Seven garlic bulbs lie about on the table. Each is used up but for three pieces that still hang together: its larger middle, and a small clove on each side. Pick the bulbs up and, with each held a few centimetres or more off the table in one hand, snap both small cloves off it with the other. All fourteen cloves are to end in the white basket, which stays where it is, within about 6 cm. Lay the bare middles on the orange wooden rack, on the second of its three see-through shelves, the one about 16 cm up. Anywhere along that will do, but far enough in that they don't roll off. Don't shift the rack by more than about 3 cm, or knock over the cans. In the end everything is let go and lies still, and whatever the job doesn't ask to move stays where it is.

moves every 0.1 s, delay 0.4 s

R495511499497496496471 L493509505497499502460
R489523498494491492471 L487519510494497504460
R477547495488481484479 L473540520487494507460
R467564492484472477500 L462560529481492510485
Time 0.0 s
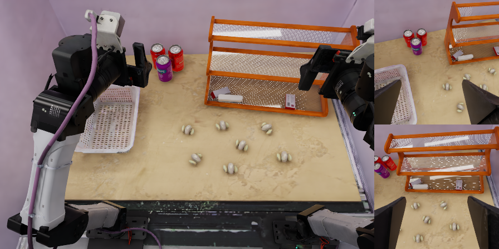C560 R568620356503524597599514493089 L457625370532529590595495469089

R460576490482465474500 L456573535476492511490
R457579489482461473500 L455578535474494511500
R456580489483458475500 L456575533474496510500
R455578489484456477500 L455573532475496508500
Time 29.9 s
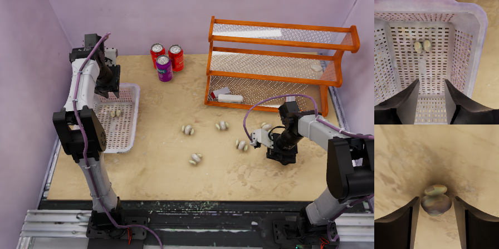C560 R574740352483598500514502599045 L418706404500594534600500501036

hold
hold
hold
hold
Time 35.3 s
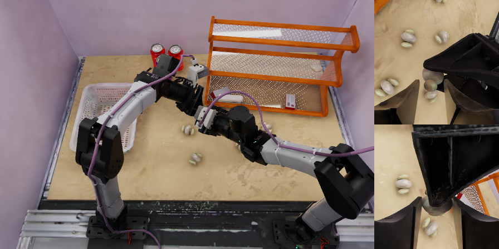C560 R501701377428529563543446573042 L502699378579560508543453423030

L500500500500500499483
L496498500
L492495500
L483490500
L475484500
L461476500
R502502501 L449468502
R505506501 L433467507502496504490
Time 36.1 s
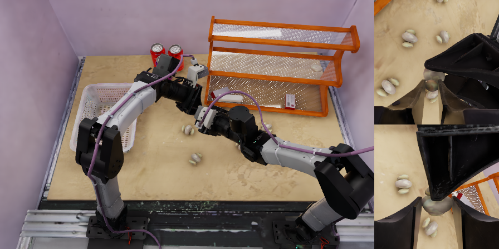C560 R501701377428529563543446573042 L502699378579561508544453423018

R510514502496503497490 L419470510502491509490
R517526503486507500490 L402489519500480518490
R524536505477512502490 L386506529500470527490
R517527501468512515490 L391520524496467531490
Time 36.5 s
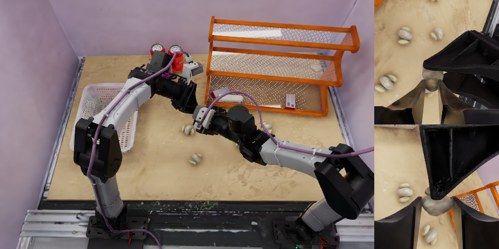C560 R497696376424522561542445572042 L498694377582557503538449423018

R508521497462512525490 L406524517494469532490
R505516497457513532490 L409524518493468532490
R503512497455514536490 L403523522493464532490
R500510496454513538490 L397525526493461532490
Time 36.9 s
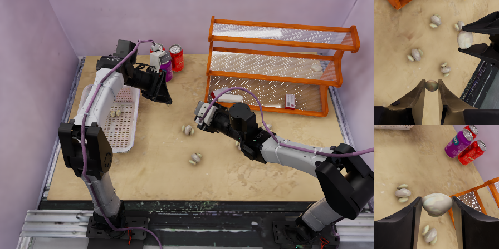C560 R499697378426524563547451574042 L470690386573566519559454434018

R497507495454512540490 L396531526491460532490
R496505495454512541490 L405541523491464528490
R496503495455512541490 L413547521492468526490
R495501496455512541490 L431561515495478519490
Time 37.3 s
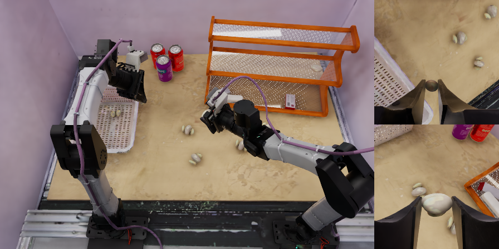C560 R503701379430527566567493574042 L446696392545583534586471458018

R496500496456512542490 L446575511498486514490
R496500496456513542490 L461579505498492509490
R497500496456513542490 L470574505499495507490
R498502494456513542490 L477551508502497506490
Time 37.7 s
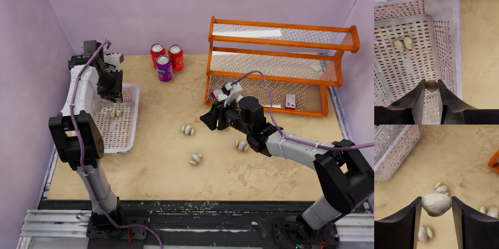C560 R504703380431530566571545555042 L422708400513592536599490489018

R499504495456513542490 L482533508503498506490
R500504495456513542490 L485517505502499505519
R500502496457513542490 L486510502501499505519
R501500497463511536490 L489498496499499505518
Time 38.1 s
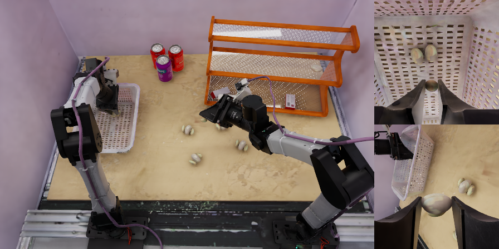C560 R504702381431529566553583519042 L413730400505594532600495498018

R501499497469509531490 L492488492497499504500
R501498497479505521490 L498461489496499504500
R501500496487502514490 L503433489497499504500
R501502496492500508490 L513415488503500505500
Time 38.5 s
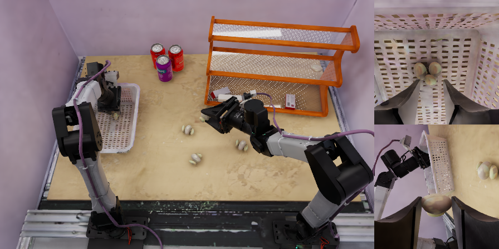C560 R504704381431530565520595477042 L412734403504593537600496498034

R501504495495499505490 L524410482507501505500
R501506495496498503490 L546430467517503503500
R501507495497498502490 L560450462526505501500
R501506495498498501490 L570471458535506496500
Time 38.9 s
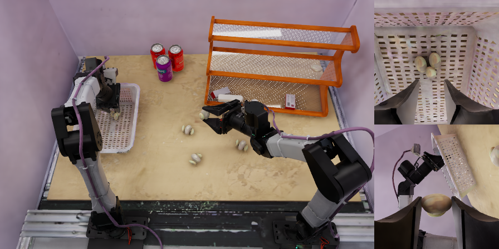C560 R504703381430529565499591459042 L413726404504593536600496499036

R501504497 L574476468542507493500
L574474483547506486500
L575469490550506482500
L576466492545507478500
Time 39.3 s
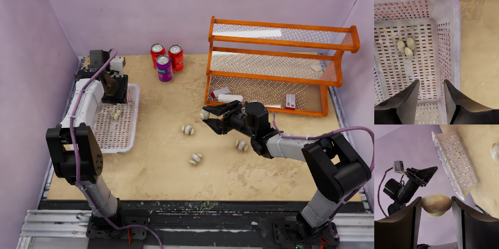C560 R504703381429529564496590456042 L429706393508586551600496491036

L576463490541509476500
L577462488529511478500
L576465484518512483500
L571471486510511488500
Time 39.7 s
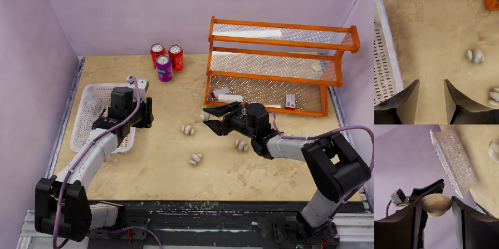C560 R504704380428529563496589455042 L455705378527561575596489474036

L564481490505510492500
L547491509503504495500
L534493525504499496500
L520492532505495496500
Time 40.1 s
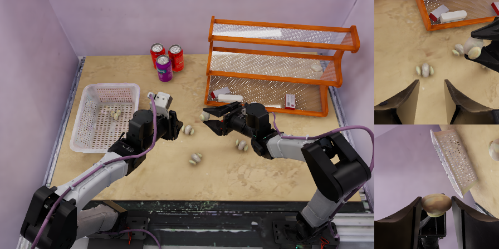C560 R504704380428529563496589455042 L482700370553535577585479452036

L514490531506494497500
L509486524507495497500
L505483520507495497500
L502483516507495497500
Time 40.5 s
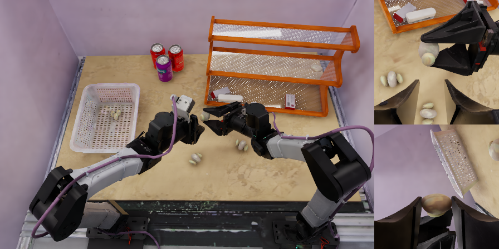C560 R504704380428529563496589455042 L499702368562535570579475443036

L500485514506495498500
L499486513505495498500
L499487512505495499500
L499487512505495499500
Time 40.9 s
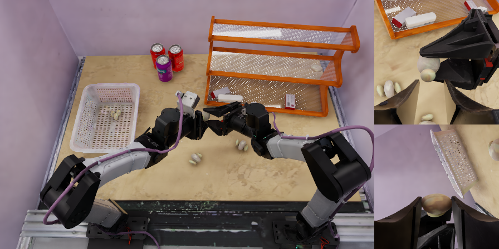C560 R504704380428529563496589455042 L502703372562534571579475444036

L499487512505495499500
L499489510504496499500
L499493506503498499500
L499498503
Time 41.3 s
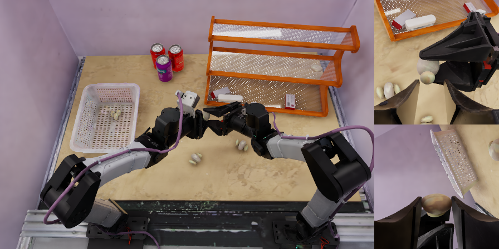C560 R504704380428529563496589455042 L502702373562533571579475444036

hold
L499502500
L499502499
L499502499
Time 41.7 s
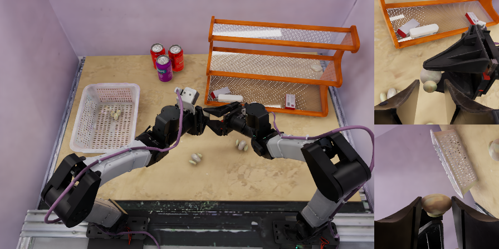C560 R504704380428529563496589455042 L502699375560529575580475446036

L499502499
L499502499
L499502499
L499502499
L499502499
L499502499
L498502498
L497502497
L497502497
L496502496
L496502496
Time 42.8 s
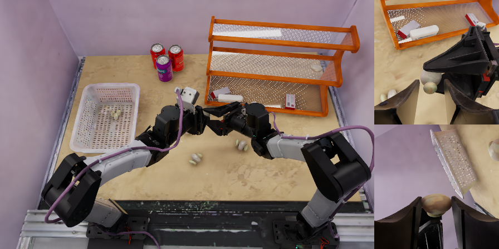C560 R504704380428529563497589455042 L502699375560529575580476445036

L496502496
L496502496
L496502496
L496502496499500501464
L497502497499500501464
L498503498499500501477
L499503498499500500483
L499503499499500500483
L500503499499500500483
L497501496
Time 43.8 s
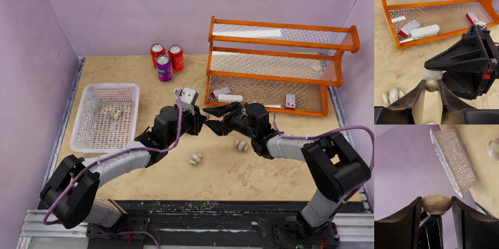C560 R504704380428529563497589455042 L501698375559529575580476446018

L494499493
L487496485
R502500503 L482492479
R505501506500503500490 L474488471
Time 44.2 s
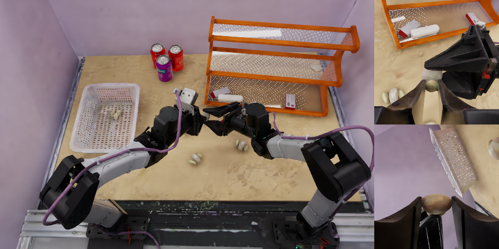C560 R504704379427529563497589455042 L501698375560529575580476445018

R510503511499506499490 L469485465
R517507518499510497490 L460486467497498504490
R523510524498514496490 L452488472495495507490
R525503514506508491490 L442504500487489515490
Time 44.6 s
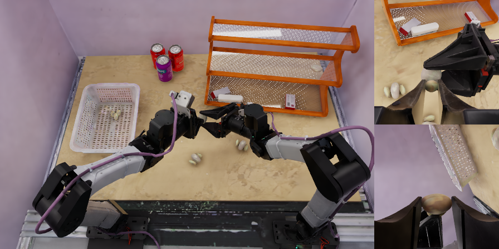C560 R500702376422526557498590456042 L498697370560528575580476445018

R528497507514505486490 L435523521479486523490
R551490512525507474490 L429529540473484527490
R569480517534510465490 L429526545470485527490
R579474519537510457490 L429527543467487524490
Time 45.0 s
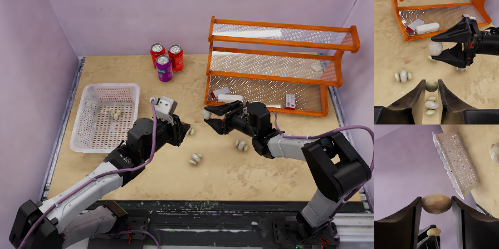C560 R506704381429528565496590456042 L485688361558526577581476447018

R581475520536511451490 L429524540466488521490
R580484519531511446490 L429522540466489517490
R579490519526512442490 L429523540464490515490
R580490520520512440490 L431526537463491511490
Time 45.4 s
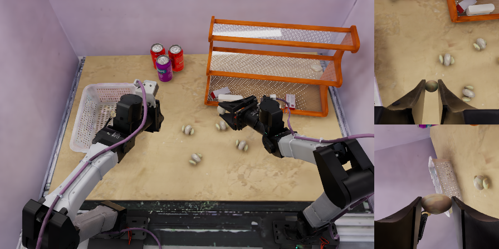C560 R522702388445529578514596474042 L462695374531556577595487471018

R581485521517513439490 L431527534463491508490
R582476524514514438490 L443543521469493505490
R582468526512514437490 L454557510475495503490
R574469531508513442490 L469572497483499502490
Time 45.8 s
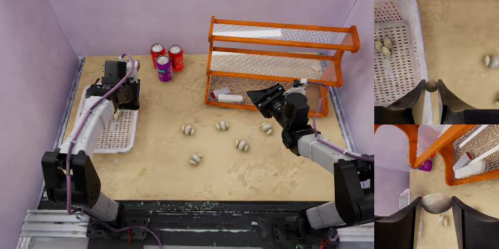C560 R549697396472525593557582495042 L439700391509581558599496490018

R567475536503512448490 L478576499490501502490
R546489546500507464490 L486567503496502502490
R528496554500503477490 L490558508
R514496559502499487490 L494538512502501501519
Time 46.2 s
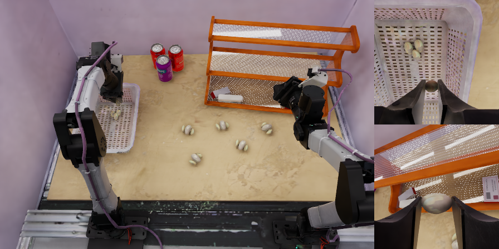C560 R575694403502522597592539489042 L421713401501594534600499500018

R506494561504497493490 L496524512503501501519
R502493552505496497490 L497512509502501501518
R500493542506496499490 L498507506
R496494527506496500490 L503487501
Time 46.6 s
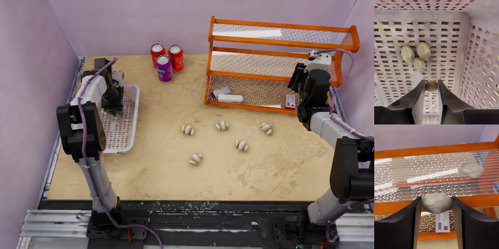C560 R591694417519521596598504479042 L417732399501596526600499500018

R493493518506495500490 L507466498
R491490512505495500514 L512439496
R491490509505495500511 L515416498
R491490507504495501510 L516419495
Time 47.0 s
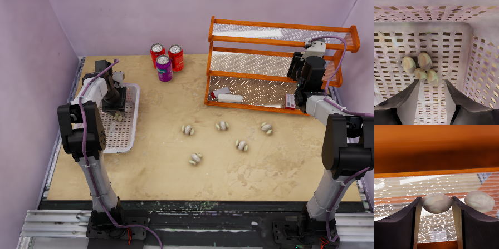C560 R595698431521521595598499478042 L417734401500595530600500499036

R491489506504495501500 L516432490
R489486495504495501500 L512462485496498500500
R488483483504495501500 L507484485494498500500
R485480459504496501500 L505494489495498500500
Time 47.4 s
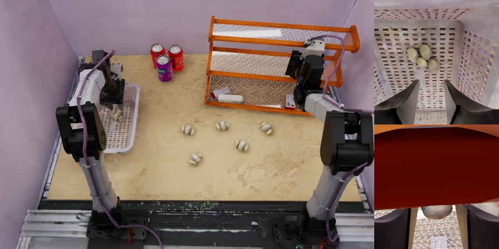C560 R595698433522520595598499478052 L418720403501595530600500498036

R482477437504496501500 L504495494497499501500
R475481426500493500508 L504494498
R471485427496491499508 L504494500
R459508441481483496506 L503494501
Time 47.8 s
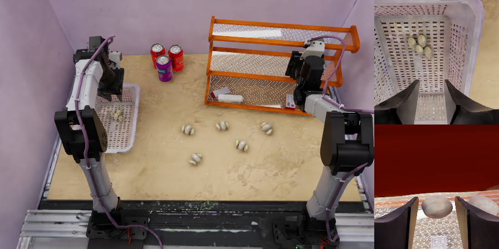C560 R595698432522520596598499478052 L420708401501595530600499498036

R449536451466475493500 L502496501
R443563458453468492500
R439578458445464493500
R438579456444462496500
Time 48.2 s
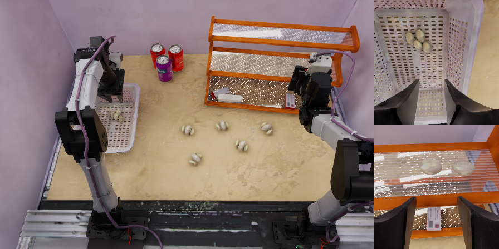C560 R592693410520521596598498480059 L421707400501596528600499498036

R438580452443461499500
R448575452452467501500
R458565456462474503500
R470544464476482504500
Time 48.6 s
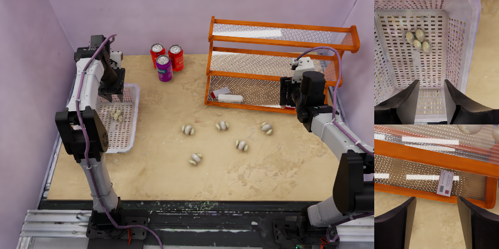C560 R580705401502554584599487505059 L422706400500596528600500499036

R478523477487489505500
R482506488495492505500
R483501492498494505500
R484501493498494505500
